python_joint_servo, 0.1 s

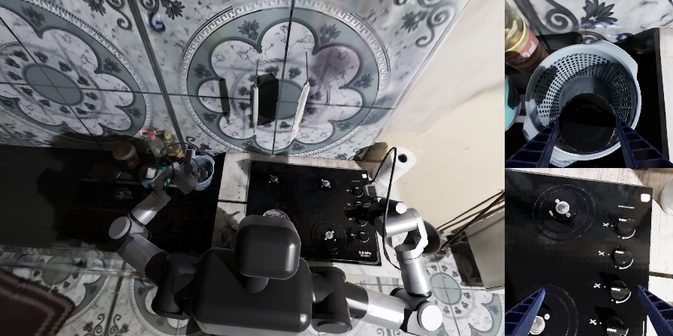R joints 6 -71 -40 -125 -81 87 -78, 357 -410 245, 57 9 -82, 17 -99 0, 103. L joints -41 64 -24 -105 48 76 47, 515 311 150, 60 4 -80, 6 -100 0, 66. Camera -98 5 1267, 51 3 -86, 8 -100 1
right.servo_j([0.109, -1.242, -0.691, -2.179, -1.408, 1.514, -1.365])
right.gripper.move(0.103)
left.servo_j([-0.715, 1.118, -0.422, -1.839, 0.836, 1.328, 0.814])
left.gripper.move(0.066)

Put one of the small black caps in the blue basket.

left.servo_j([-0.728, 1.114, -0.424, -1.822, 0.840, 1.324, 0.823])
left.gripper.move(0.050)
